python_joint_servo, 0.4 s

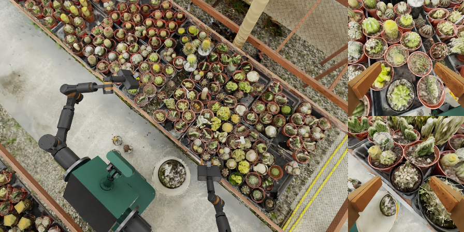R joints 52 35 128 100 -46 -7 -45, 534 -344 813, 58 46 -67, 63 -78 1, 64. L joints -38 54 -20 -90 -61 73 -35, 644 375 898, 60 -17 -78, -27 -96 1, 72. Camera 365 -195 2204, 18 16 -97, 66 -75 0
right.servo_j([0.910, 0.616, 2.227, 1.748, -0.802, -0.129, -0.780])
right.gripper.move(0.064)
left.servo_j([-0.659, 0.935, -0.357, -1.563, -1.067, 1.278, -0.615])
left.gripper.move(0.072)

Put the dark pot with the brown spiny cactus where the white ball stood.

right.servo_j([0.811, 0.670, 2.289, 1.684, -0.811, -0.151, -0.774])
right.gripper.move(0.062)
